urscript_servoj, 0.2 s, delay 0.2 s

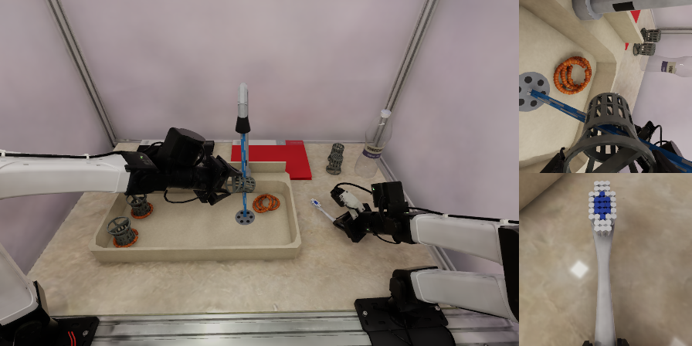R joints 5 59 14 -4 -20 -27, 248 -321 35, 59 39 -71, 60 -79 6, 12. L joints -53 98 70 -7 4 -87, 286 -9 177, 42 -70 -57, 29 -49 82, 58. Camera -199 -35 638, 75 -7 -66, -7 -100 2
servoj([0.0789, 1.0339, 0.2497, -0.0668, -0.3517, -0.4695]) # right
rq_move(221) # right
servoj([-0.9304, 1.7114, 1.2142, -0.1161, 0.0761, -1.5111]) # left
rq_move(93) # left

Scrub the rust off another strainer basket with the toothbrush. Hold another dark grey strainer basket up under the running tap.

servoj([0.0839, 1.0739, 0.2065, -0.0700, -0.3891, -0.4698]) # right
rq_move(255) # right
servoj([-0.9304, 1.7114, 1.2142, -0.1169, 0.0761, -1.5111]) # left
rq_move(206) # left
